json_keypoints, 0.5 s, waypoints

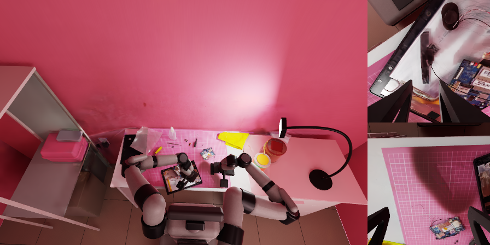R 310 -174 139, 2 2 -100, 1 100 2, 89. L 303 16 43, 1 0 -100, 53 85 1, 31. Camera -114 31 1275, 57 2 -82, 4 -100 0
{"right": {"points": [307.0, -176.9, 258.7, 309.3, -229.0, 137.6, 310.7, -120.0, 139.8]}, "left": {"points": [302.1, 16.0, 162.6, 316.9, 37.5, 42.8, 290.0, -5.3, 42.5]}}

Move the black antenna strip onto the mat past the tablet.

{"right": {"points": [307.1, -176.9, 258.7, 309.3, -229.1, 137.6, 310.7, -120.0, 139.8]}, "left": {"points": [299.3, 15.8, 148.6, 313.3, 38.3, 28.7, 285.7, -6.4, 28.6]}}
